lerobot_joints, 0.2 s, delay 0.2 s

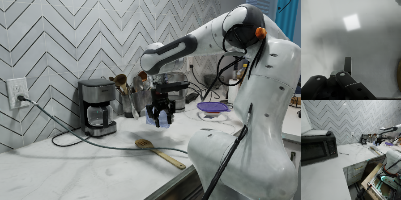R joints 62 -32 -98 -111 -34 101 7, 398 352 96, -8 -20 -98, -86 51 -3, 60. Camera -535 -57 483, 86 44 -26, 45 -89 0
{"j1.pos": 61.9, "j2.pos": -31.7, "j3.pos": -98.0, "j4.pos": -111.2, "j5.pos": -34.1, "j6.pos": 100.9, "j7.pos": 7.5, "grip.pos": 68}

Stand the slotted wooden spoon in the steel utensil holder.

{"j1.pos": 65.6, "j2.pos": -33.0, "j3.pos": -97.7, "j4.pos": -118.2, "j5.pos": -34.0, "j6.pos": 103.4, "j7.pos": 10.7, "grip.pos": 69}
